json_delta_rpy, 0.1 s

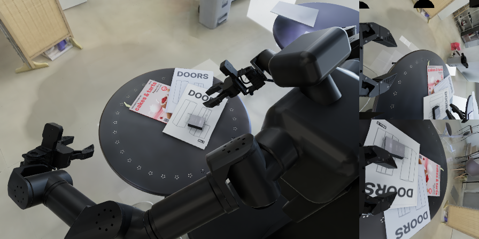R 426 -112 53, 53 44 -72, 57 -82 -8, 69. L 539 444 139, 41 -58 -71, -88 -46 -13, 76. Camera -59 484 981, 43 -38 -82, -66 -75 0

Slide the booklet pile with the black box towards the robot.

{"right": {"position": {"x": -8.9, "y": 10.5, "z": 1.1}, "rotation": {"roll": -2.0, "pitch": -0.8, "yaw": 1.1}, "grip": 0.56}, "left": {"grip": 0.70}}
